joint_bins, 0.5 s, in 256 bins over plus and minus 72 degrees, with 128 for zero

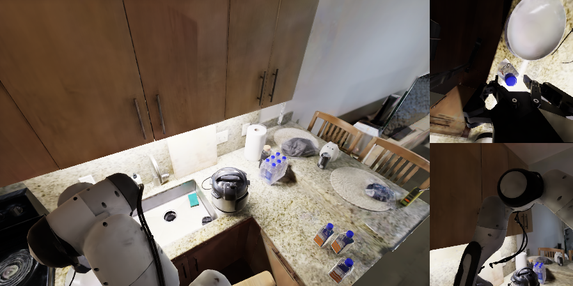R joints 32 41 -2 -127 14 169 80, 461 244 178, 1 2 -100, 88 48 2, 70. Camera -94 -19 1199, 73 -29 -62, -36 -93 1

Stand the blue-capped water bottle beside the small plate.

130 120 126 124 127 124 129 202
